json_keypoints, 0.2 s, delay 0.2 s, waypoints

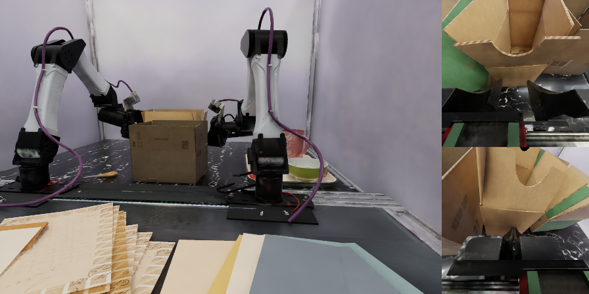R 326 -85 85, 15 98 -14, 95 -10 31, 0. L 355 146 94, 0 -96 -27, -100 0 -1, 60. Camera -557 -257 250, 97 12 -20, 12 -99 0
{"right": {"points": [308.3, -202.9, 101.4, 316.6, -84.4, 82.0, 335.5, -86.4, 88.1]}, "left": {"points": [354.7, 261.7, 125.9, 314.6, 146.0, 93.8, 395.0, 146.0, 94.3]}}

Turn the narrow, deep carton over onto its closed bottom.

{"right": {"points": [302.4, -192.4, 101.6, 303.5, -73.3, 83.8, 322.6, -74.3, 89.8]}, "left": {"points": [346.1, 247.8, 127.3, 301.5, 132.0, 101.8, 382.6, 129.2, 101.6]}}
